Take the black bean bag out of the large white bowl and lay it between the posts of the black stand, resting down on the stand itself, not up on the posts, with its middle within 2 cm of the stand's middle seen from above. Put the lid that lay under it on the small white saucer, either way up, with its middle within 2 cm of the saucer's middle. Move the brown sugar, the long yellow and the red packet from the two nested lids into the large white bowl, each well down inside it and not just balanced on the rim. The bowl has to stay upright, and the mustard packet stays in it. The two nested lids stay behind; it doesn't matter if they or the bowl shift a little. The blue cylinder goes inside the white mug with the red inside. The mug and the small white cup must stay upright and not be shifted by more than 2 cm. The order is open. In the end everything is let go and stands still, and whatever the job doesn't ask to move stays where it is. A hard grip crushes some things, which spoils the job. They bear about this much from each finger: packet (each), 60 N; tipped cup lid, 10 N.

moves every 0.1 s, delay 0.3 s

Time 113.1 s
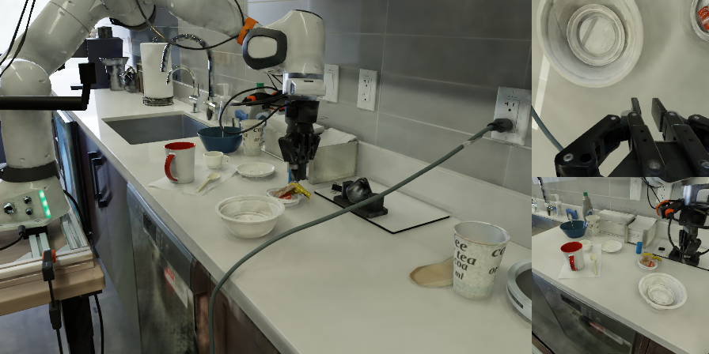C519 R510587486492598483566518573021e412486546

R435520490501513507500
R455524499501508505500
R470526502500505503500
R481519504500503501500
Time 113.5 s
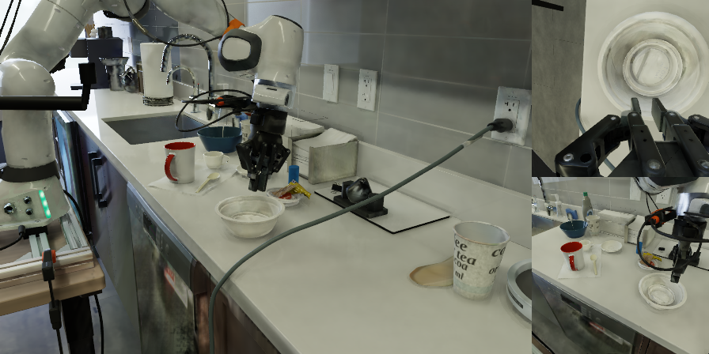C519 R490591477480597484577525558021e408482547

R487512505
R490507503
R490504502
R490503501
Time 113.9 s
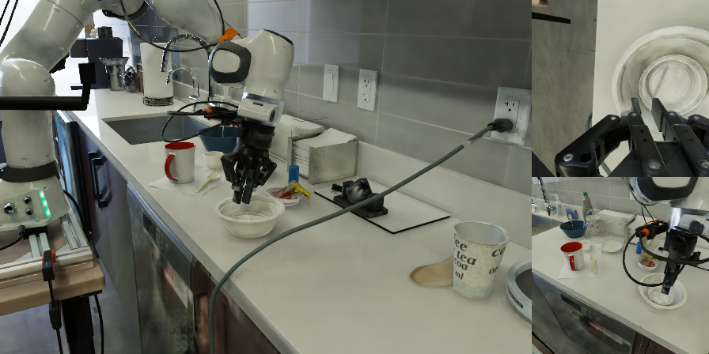C519 R485596477478596485578527557021e407481547

R490503502
R491502502
R494501503
R496499504
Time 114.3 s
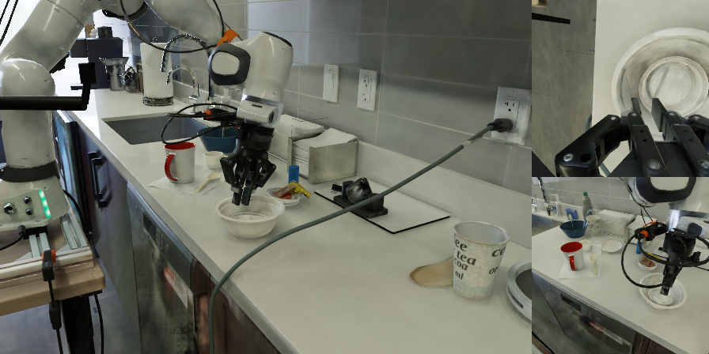C519 R484597477478596485578527556021e407481547

R498497504
R499497503
R499497501
R499498499
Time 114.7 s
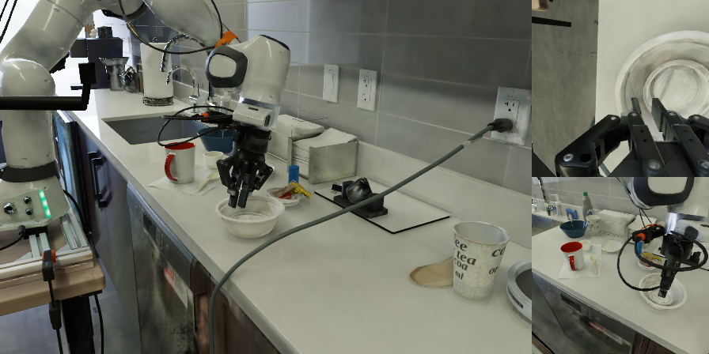C519 R482598477477596485579527555021e407481547

R499499498
R500500498
R500501498
hold
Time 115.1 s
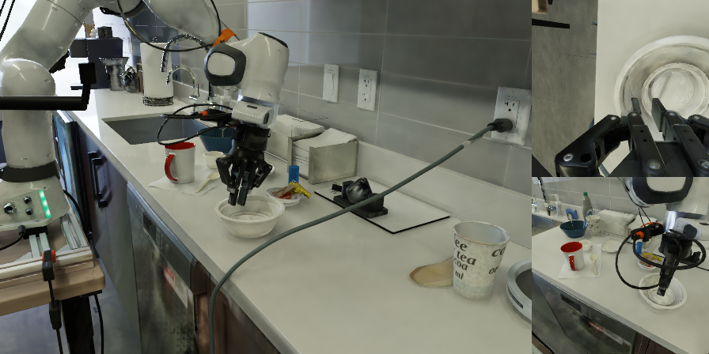C519 R482597478478596486579526555021e406480546

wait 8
R501513498
R501526496498499501500
R501531497
R500532497
R501527498
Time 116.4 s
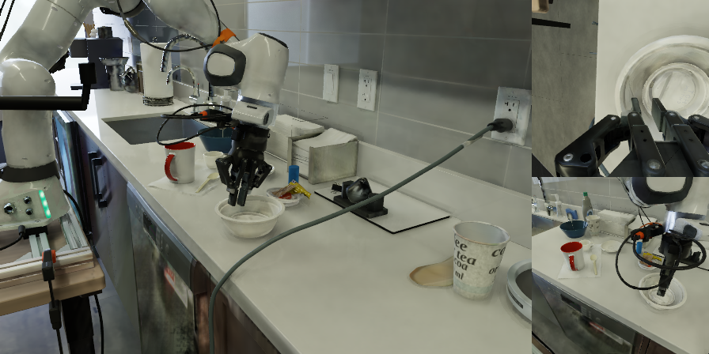C519 R482599478478596485579527556021e407481546

R503521499
R503513500
R504507501
R504503501
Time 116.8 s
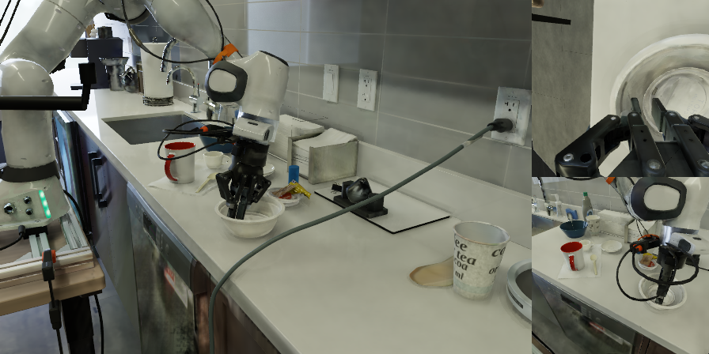C519 R481607477476595482578530556021e410484547

R504502502503501499500
R504502502503501499500
R504502502503501499500
R504501501
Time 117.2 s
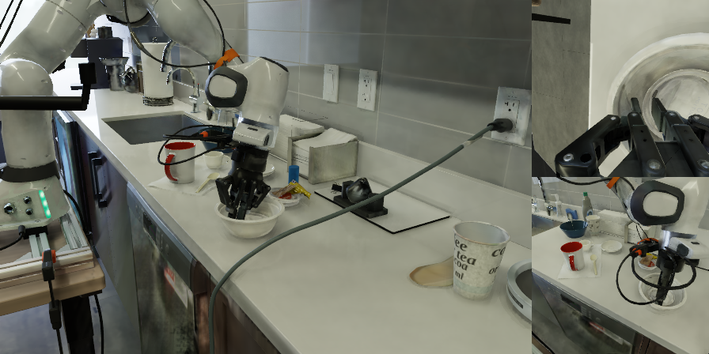C519 R481608477476595482578530555021e411485547

R504501501
R502500501
hold
hold
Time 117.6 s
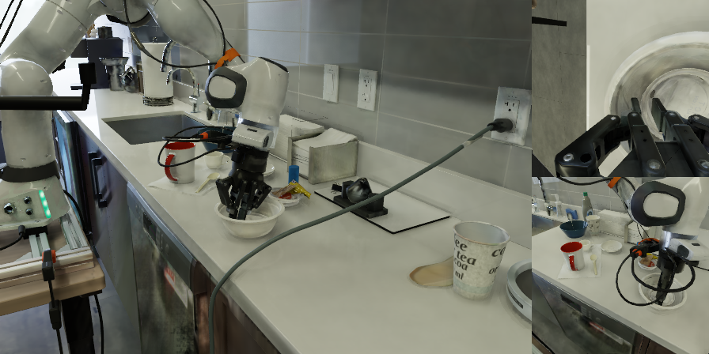C519 R482609477477596484579528555021e411485547

hold
hold
hold
hold
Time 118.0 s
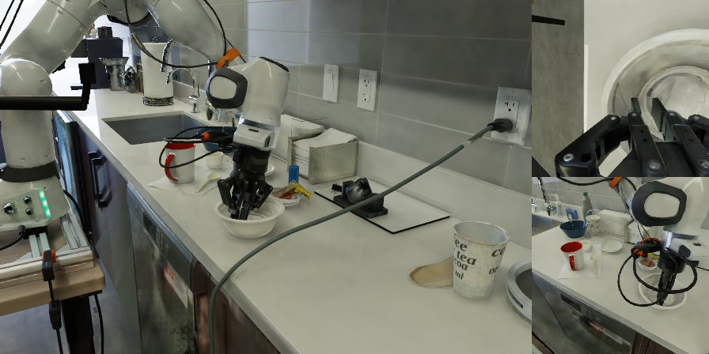C519 R482609477477596484579527555021e411485547

hold
hold
hold
R500499499499500500492
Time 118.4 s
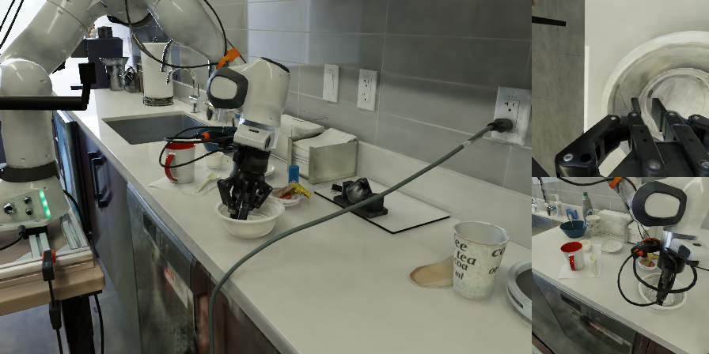C519 R482609477477596485578528556021e412486547

R500499499499500500492
R500499499499500500494
hold
hold
hold
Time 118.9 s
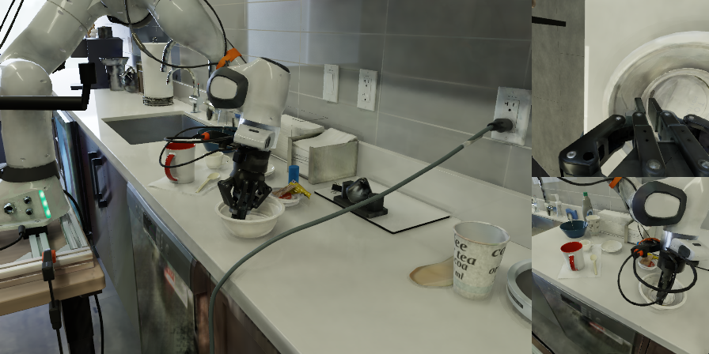C519 R482609477477596485578528556013e412486547

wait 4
R500501500
R499503500
R499504500
R500504499
R500505500
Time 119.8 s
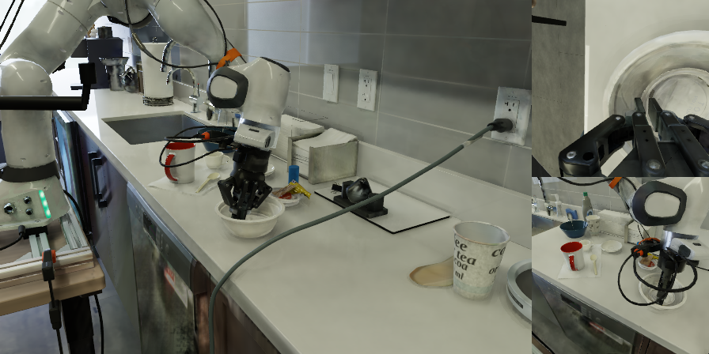C519 R482609477477596484578528556013e412486547

R500506500
R500505500
R500505500
R501505500
R501505500
R501505500
R501505500
R501505500
R501504500
R501504501
R500504501
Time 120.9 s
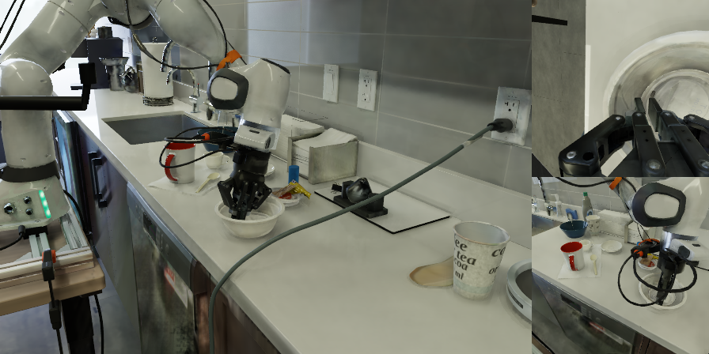C519 R482609477476596483578529556013e412486547

R500504501
R500499501
R500495501
R500484501
R500473501
R500466501
R498462503
R496468505
R494476506
R493482506503501501500
R493486505
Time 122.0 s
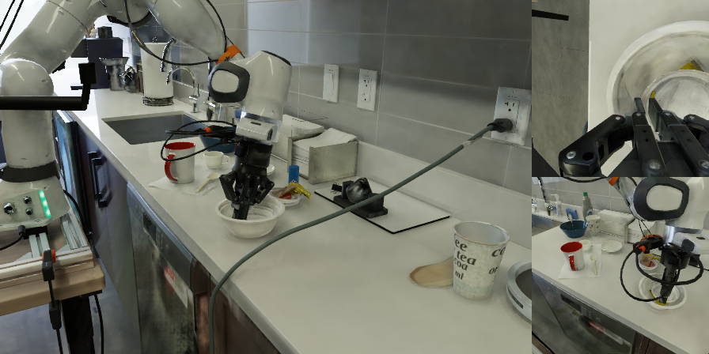C519 R484604476478596482578529555013e411485548

R493487505
R493487504
R494488504
R496491504
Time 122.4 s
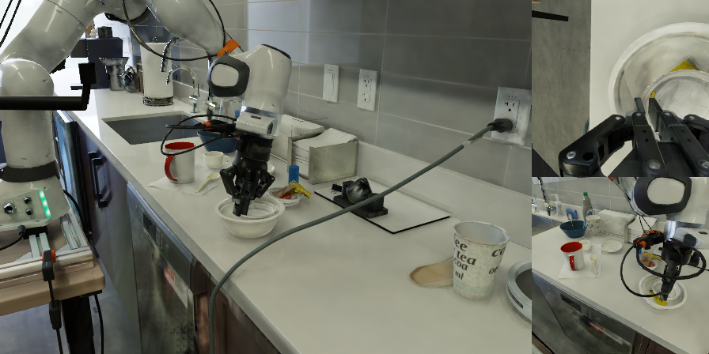C519 R484602476478596483578528555013e409483547

R497495503
R497500502
R498503500
R498504499
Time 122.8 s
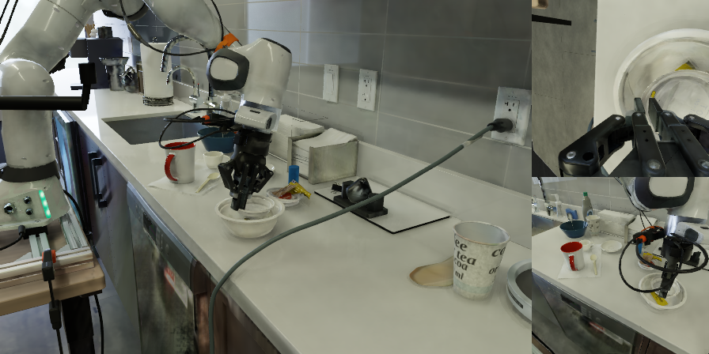C519 R483599477477596485579528555013e408481546

R500503499
R501502499
R502501498
R503501498
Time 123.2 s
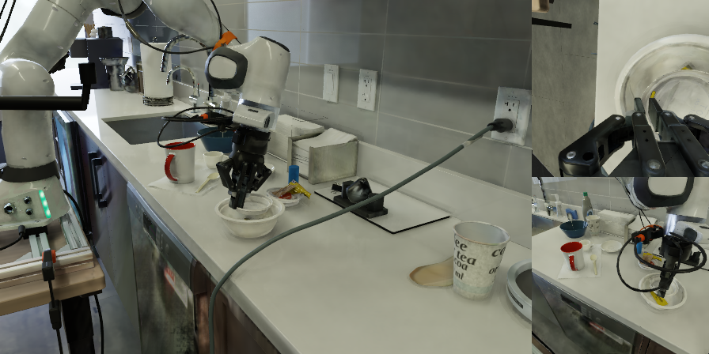C519 R482599478476596485579528555013e407480546

R502501497
R502501497
R502501497
R502501498
R502501498
R501501498
R501501498
hold
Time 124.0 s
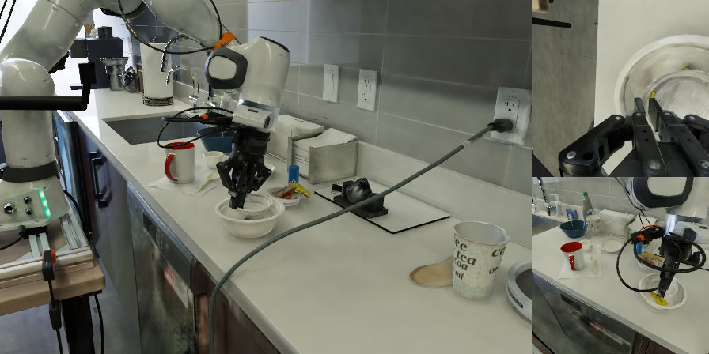C519 R482599478477596485579528555013e407481546

hold
hold
hold
hold
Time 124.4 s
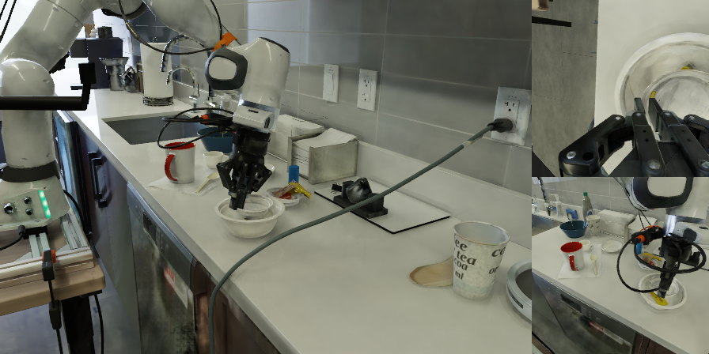C519 R482599477477596484578528555013e407481546

hold
R501489505
R501479510
R500472531
R498468554
R496472577
R493478590504500500500
R489487594504500500500
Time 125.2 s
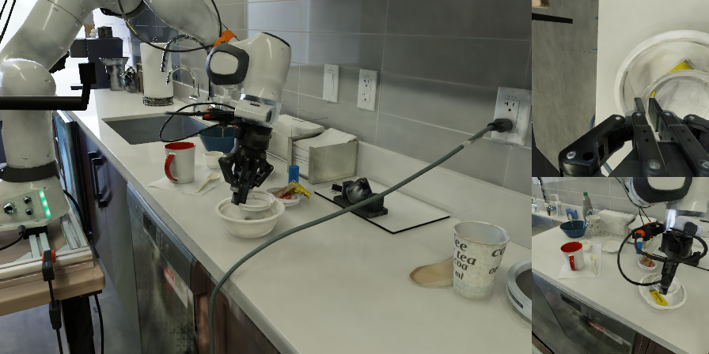C519 R484594481478596482579529555013e404479548

R486493592504501500500
R484496590504501501500
R484497587504501501500
R485497587504501501500
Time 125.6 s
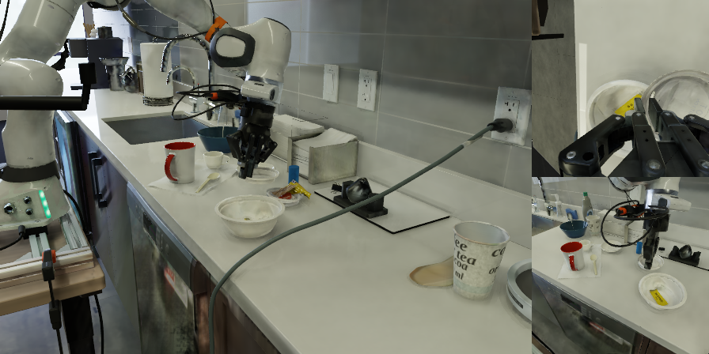C519 R486590507480596482579527555013e396475554

R487497588504501501500
R488498589505501501500
R490498590505501501500
R491502591505501502500
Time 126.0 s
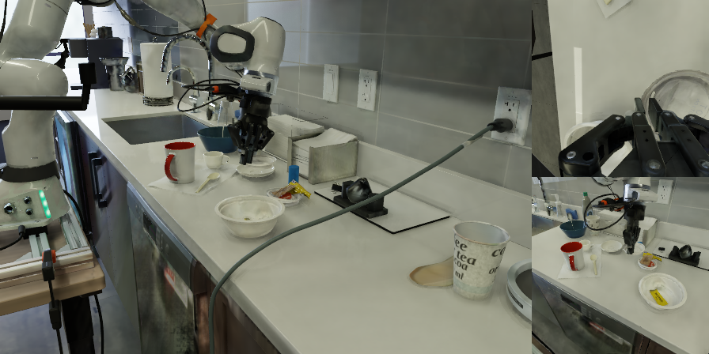C519 R485590533482597482579526556013e389474559

R492506591504502502500
R493517578503502502500
R495528566502502502500
R496534541501501503500
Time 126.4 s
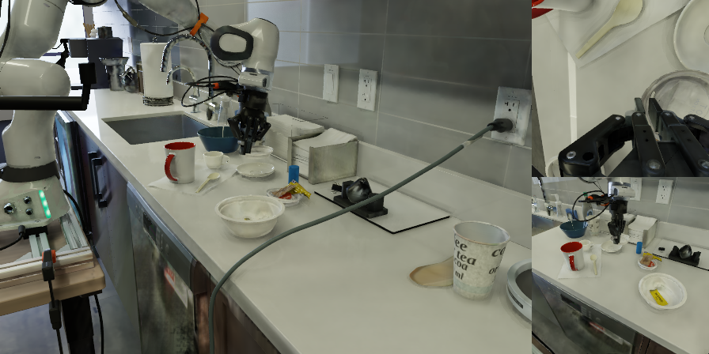C519 R484591559483597484579523556013e386475564

R499535522
R502525508
R504514504
R504505504503501501500
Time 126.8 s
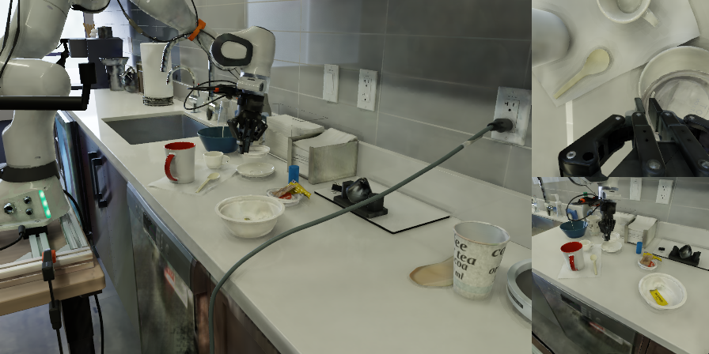C519 R482599575482597484579524556013e387479569

R502501507504501501500
R501500508504500501500
R499501509504500501500
R499501507503500501500
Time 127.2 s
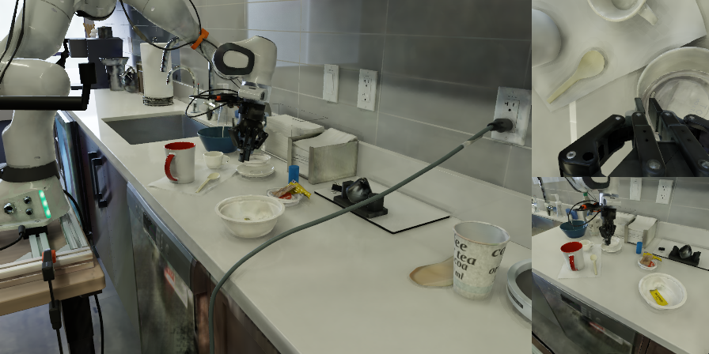C519 R483602574482597483580525555013e388482572

R499500504
hold
hold
hold
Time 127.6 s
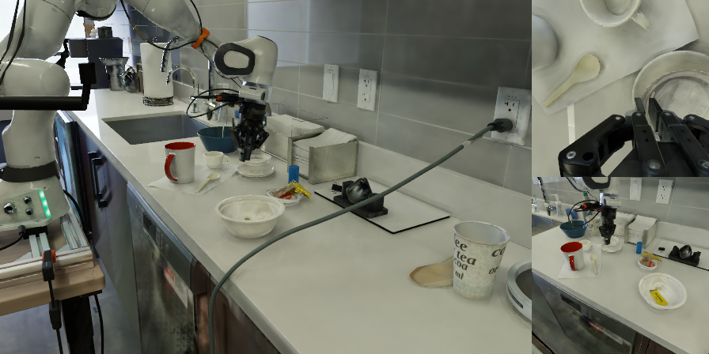C519 R483602576482597485580523555013e389483572

R498499500
R498499501
R498499501
R498499500
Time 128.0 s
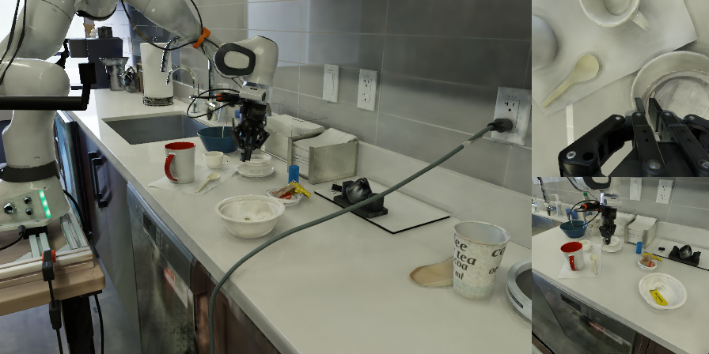C519 R483602576482597486580523556013e389483571

R498499500
R498499500
R498499500
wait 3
R500507500
R502515499
R502519499
R503521497
R505521496
R506521496
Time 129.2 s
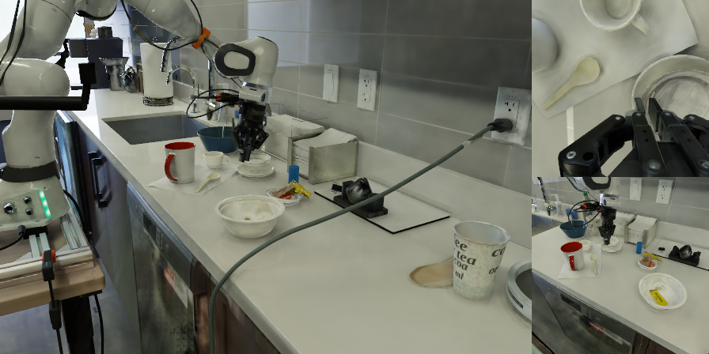C519 R482604577480597487580524555013e389483572

R507517497499499497500
R508514497499499497500
R508511497499499497511
R507510497499499497511
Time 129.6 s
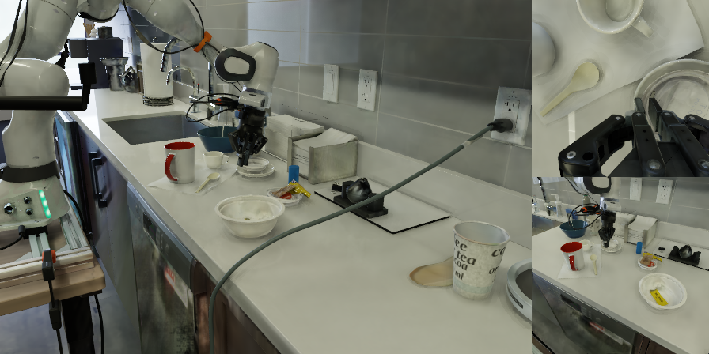C519 R481607577479597487580525555013e390484572

R507509497499499497509
R507509497
R506508497
R503507497
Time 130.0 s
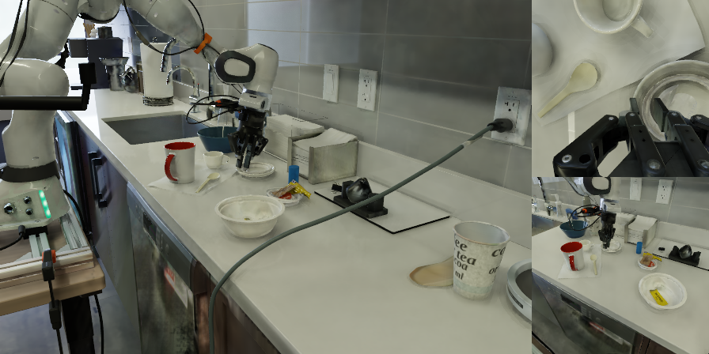C519 R482608577480597487580524555025e391485573

R501504498
hold
hold
R499498501
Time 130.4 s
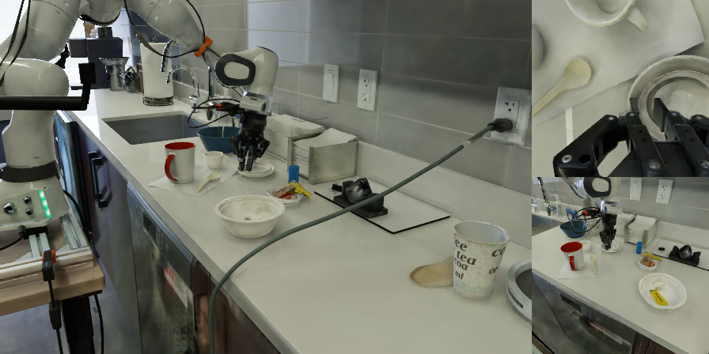C519 R483610576481597486580523556025e391486573

R500484500
R500470499
R511456482504501499540
R519446464508502498540
R528451442514504496540
R533461427520506494531
